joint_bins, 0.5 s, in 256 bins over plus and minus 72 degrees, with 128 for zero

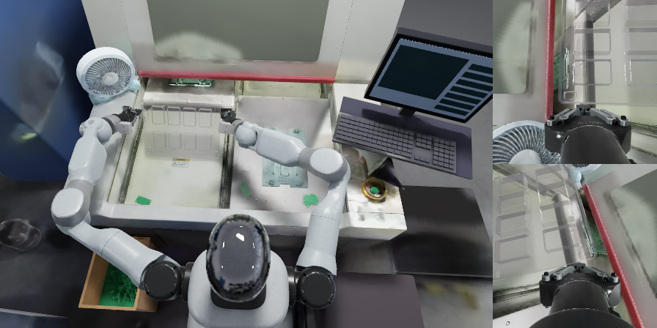R joints -137 -78 92 72 63 -22 4, 748 123 192, 74 44 -51, 65 -25 72, 0. L joints 141 29 -100 -55 -16 -19 25, 750 490 196, 80 -23 -56, -57 1 -82, 0. Camera -104 -18 1301, 47 1 -88, 4 -100 1

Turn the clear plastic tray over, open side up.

126 128 123 131 113 134 156 0 135 124 126 122 138 128 90 0
